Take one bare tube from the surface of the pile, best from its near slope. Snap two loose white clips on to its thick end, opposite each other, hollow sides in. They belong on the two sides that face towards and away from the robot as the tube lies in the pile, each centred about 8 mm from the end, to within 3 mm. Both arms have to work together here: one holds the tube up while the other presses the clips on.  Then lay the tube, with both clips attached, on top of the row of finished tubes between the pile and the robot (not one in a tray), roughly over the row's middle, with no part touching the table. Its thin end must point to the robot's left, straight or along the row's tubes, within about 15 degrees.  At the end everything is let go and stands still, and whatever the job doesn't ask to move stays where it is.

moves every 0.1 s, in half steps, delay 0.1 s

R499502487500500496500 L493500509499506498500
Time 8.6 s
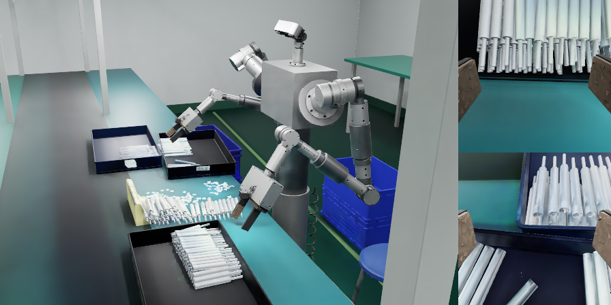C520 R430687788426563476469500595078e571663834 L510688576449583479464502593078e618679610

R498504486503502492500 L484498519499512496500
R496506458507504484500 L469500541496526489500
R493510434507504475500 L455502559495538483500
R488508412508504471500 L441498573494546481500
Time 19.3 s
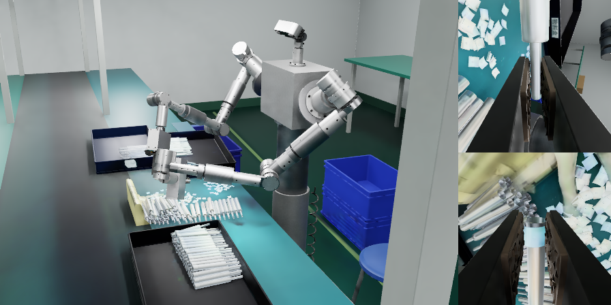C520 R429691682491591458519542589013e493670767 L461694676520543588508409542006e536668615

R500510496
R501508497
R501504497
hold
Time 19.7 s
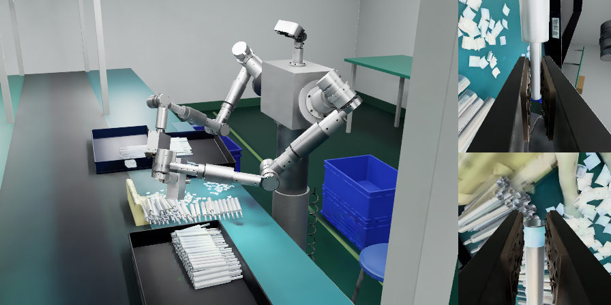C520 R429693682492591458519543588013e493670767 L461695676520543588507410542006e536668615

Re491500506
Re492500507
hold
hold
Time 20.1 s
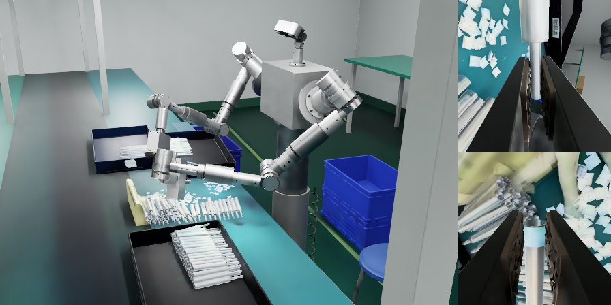C520 R429693682491591458519542589013e493670768 L461695675520543588508410542006e536668615

hold
R500502500500500500514
R500502500500500500509
hold
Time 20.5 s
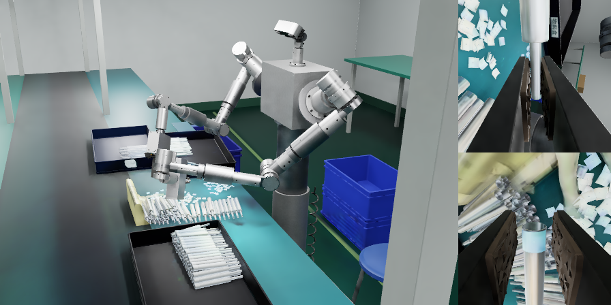C520 R429694682491591459519542589023e493670768 L461694676520542588510409541006e536668615

hold
hold
hold
hold
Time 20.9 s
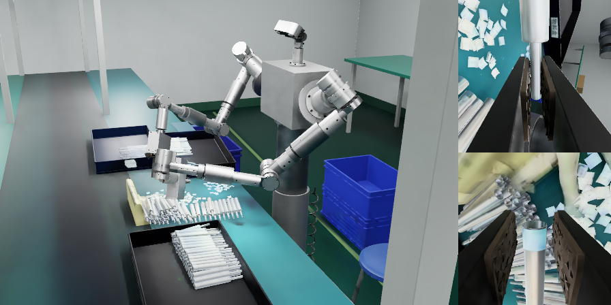C520 R429694681492591458519542589023e493670768 L461694676520542588509409541006e536668615

R499496503
R498490505
R496482510 L499500498498500501500
R494476513 L499500498497500503500
R490480523506510498500 L498502494483508511500
R487486533509520496500 L496504489469516519500
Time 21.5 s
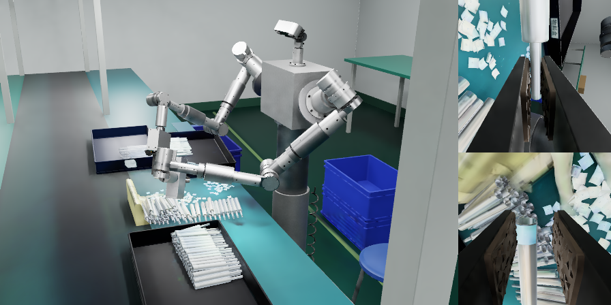C520 R429691683492591459519542589023e492670768 L461694675519543588510410542006e536668615

R487502542512534493500 L491504482453524528500
R486516551516546491500 L488506477439530535500
R486524555518552491500 L486506476433534542500
R486528557519556488500 L485506474431536543500
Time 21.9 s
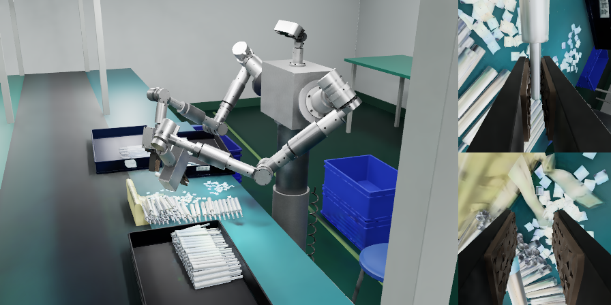C520 R426691693488595470544532584023e491669767 L459695672521573565534432565006e530663615

R490532549514554486500 L485504474431534543500e480478499
R493536542509554484500 L485502474431534543500e486482497
R499544529501554482500 L485502478437534547500
R502550516494552481500 L484502481444532553500
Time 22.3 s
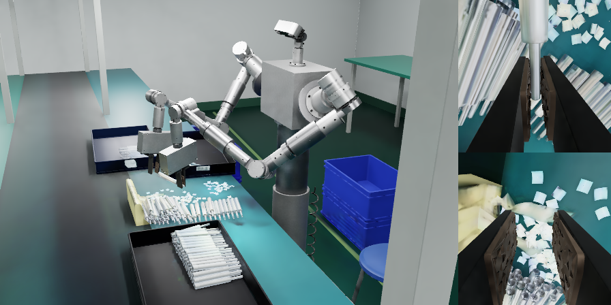C520 R423698704489598485578518560023e492669765 L456696667504599515567487573006e526658616

R506552510490552480500e518510508 L481504486452532563500
R508554510488552481500e520512511 L480504489459532568500
R506550509489546483500 L484502491465534573500
R504548509491540484500 L482504492469534573500
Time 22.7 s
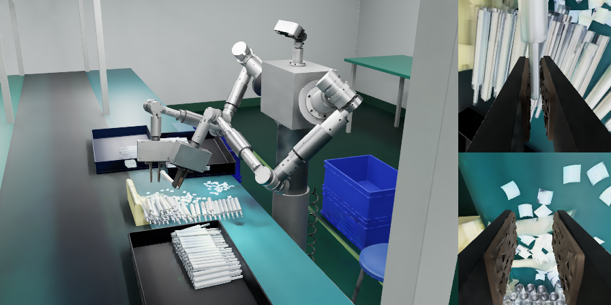C520 R424710707497598480598507519023e497670766 L450696663451585481572552546006e534663606

R505538507494526490500 L484506493471534572500
R503528503496514495500 L486502493467534574500
R500520500499506498500e495510519 L487500494470532566500
R500514500e487508522 L490502497473528556500e524492454
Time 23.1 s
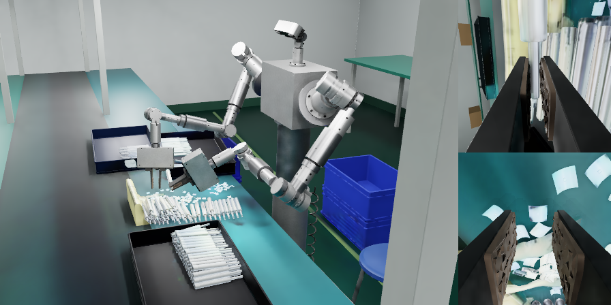C520 R425717708500597477600500501023e501672766 L446696662410541485539591516006e544665589

R501510502 L493502499482518540500e514496475
R500506500 L500504500489512522500
L501500502496506510500
hold
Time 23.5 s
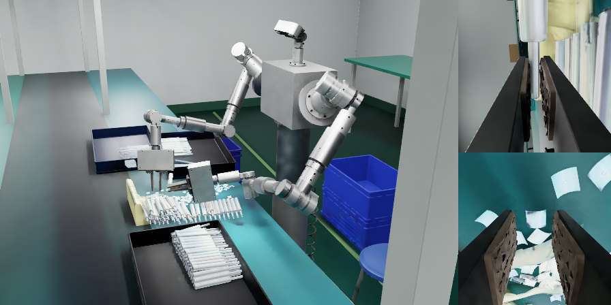C520 R425719707500597477600500501023e500673768 L444696660401515492515599501006e546663583

L504500505
L504500505
L504500505
hold
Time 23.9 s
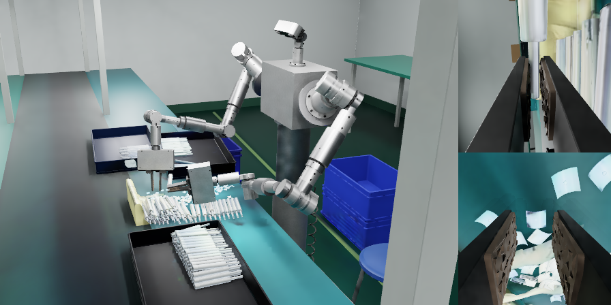C520 R425719707500597477600500501023e500673768 L444696660401514492514599501006e546663582

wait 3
R504506499
R507514497
R503514501
R499512507
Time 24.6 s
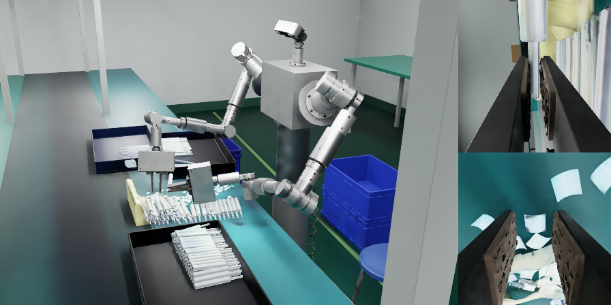C520 R426721707500597477600500501023e500673769 L444696660401514493514599501006e546663582

R497506508509500501500e478500511
R500502506519500499500e467494503
R497502510530500499500
R497504508535500501500
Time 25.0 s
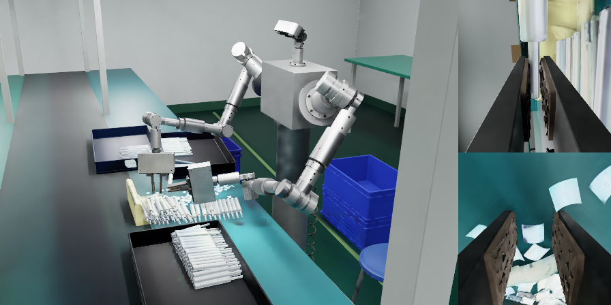C520 R426722709501599486600500501023e497672769 L444696660401514493514599501006e546663582

R496500501520500503495
R497498499504500500495
R500500500500500500494
R500500500500500500494
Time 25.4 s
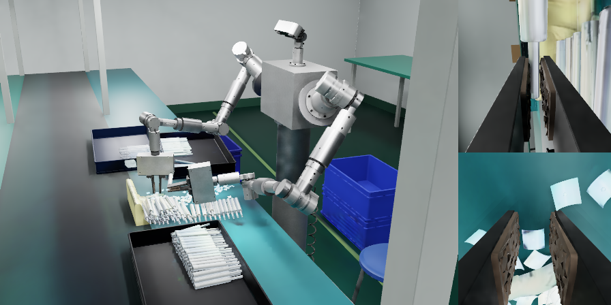C520 R426722709500600499600500500017e492669766 L444696660401514493514599501006e546663582

R501502502500498500494
R500500500500500500495
R500500500500500500495
R500500500500500500495
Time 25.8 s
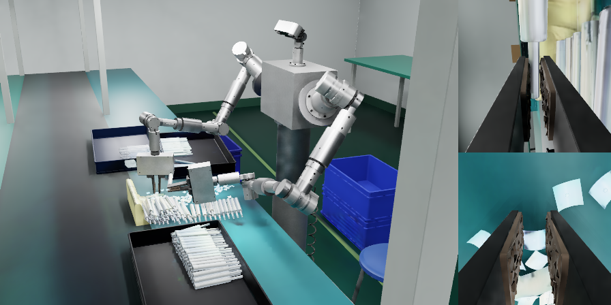C520 R425722709500600499600500501014e492669766 L444696660401514493514599501006e546663582

R501498502500500500507
R501496504
R501484504
R502472506501498497500
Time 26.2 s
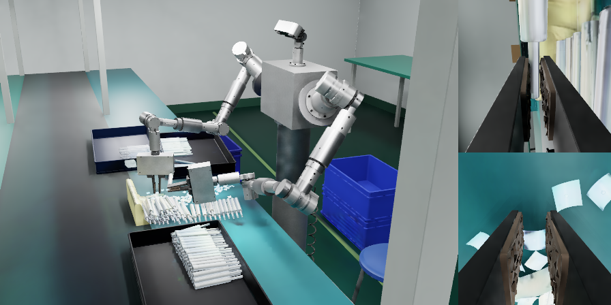C520 R426722710500600499600500500014e492669766 L444696660401514493514599501006e546663582

R505450502500496494500
R508430499499496492500
R509414496501496491500 L499500507
R512402493500496489500 L499500513
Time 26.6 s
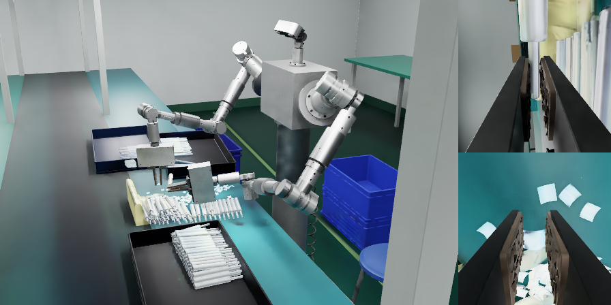C520 R428711711506600500600494502014e489667764 L444696661401514493514599501006e546663583

R518404491500494489500 L499500529
R524410490501494491500 L497500542
R537432490500498494500 L496500555
R547450488 L497500562
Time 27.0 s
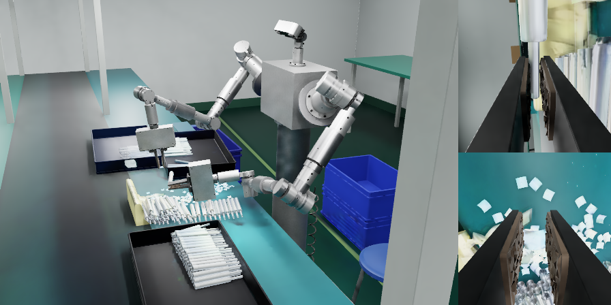C520 R432691710513599501599487506014e483661759 L444696668401514493514599501006e544665589

R541474490 L498496553
R532496494 L497494540
R517506500e504508509 L497492520
R506510504e494508513 L497490510
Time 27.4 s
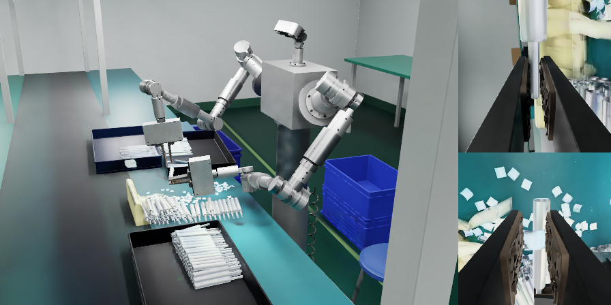C520 R440687707514599500599486506014e486661757 L443696678401514493514599501006e542667597

R501508504 L499494503
R501504502 L500496500
hold
hold
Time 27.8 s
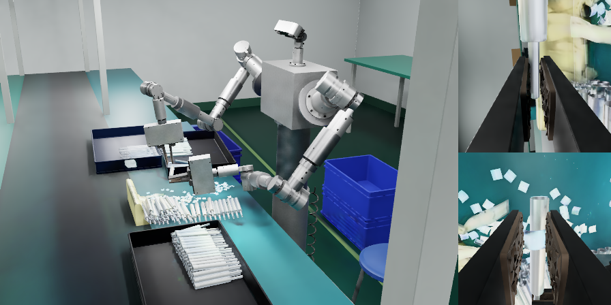C520 R441688708514599500599486506014e486662759 L443695679401514493514599501006e541666598

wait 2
R501502504
R502504506
R503508512
R504510516
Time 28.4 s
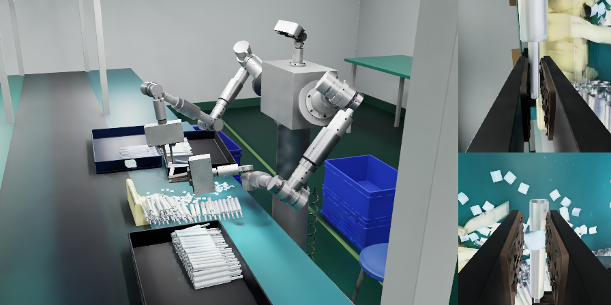C520 R441689709514599500599486506014e486663759 L443695679401514493514599501006e541666598

R506514515
R505516513
R505514507
R503514503
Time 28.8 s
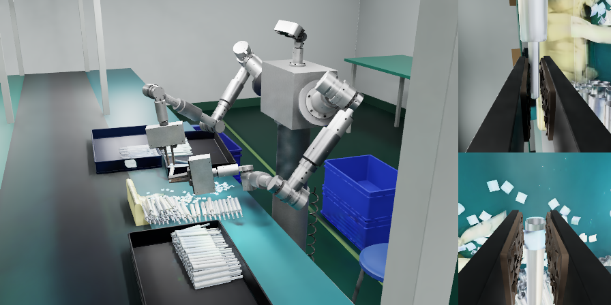C520 R442691712514599500599486505014e488665762 L443695679401514493514599500006e541666598

R503512501
R504512499
R502508499e493504509
R502504499e491502510
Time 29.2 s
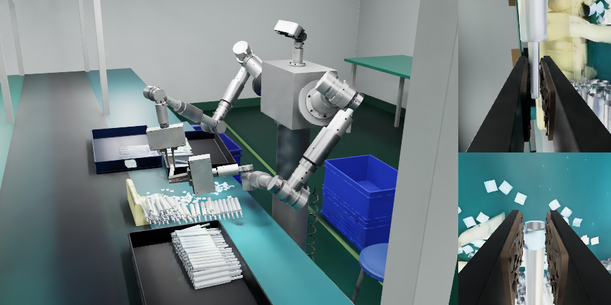C520 R442694712513599500599487506013e489666763 L443695678401515493515599500006e541666598

hold
hold
hold
hold
R500500500500498500514
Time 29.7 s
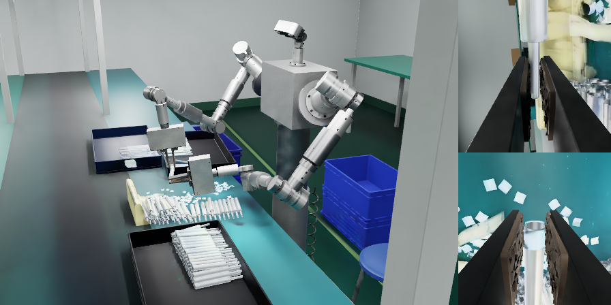C520 R442694712513599500599487506013e488666764 L443695678401515493515599500006e541666598

R500500500500498500511
hold
hold
hold
